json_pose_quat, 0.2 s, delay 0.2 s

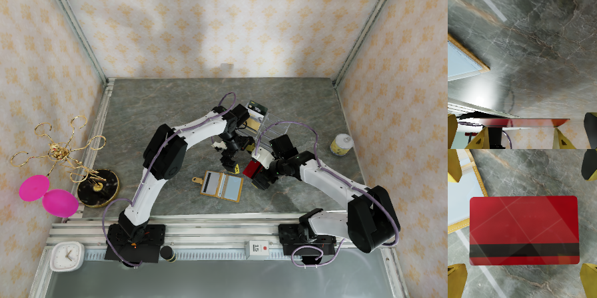R 219 -151 62, 26 38 -89, 82 -58 0, 84. L 264 -88 63, -32 -45 -84, 82 -57 -1, 92. Camera -189 15 960, 49 -2 -87, -1 -100 2
{"right": {"position": [0.219, -0.151, 0.062], "rotation": [0.110, -0.863, -0.447, -0.209], "gripper": 0.084}, "left": {"position": [0.264, -0.088, 0.063], "rotation": [0.129, 0.848, 0.446, -0.256], "gripper": 0.092}}

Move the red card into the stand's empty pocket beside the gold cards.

{"right": {"gripper": 0.073}, "left": {"position": [0.259, -0.098, 0.058], "rotation": [0.130, 0.848, 0.446, -0.255], "gripper": 0.093}}
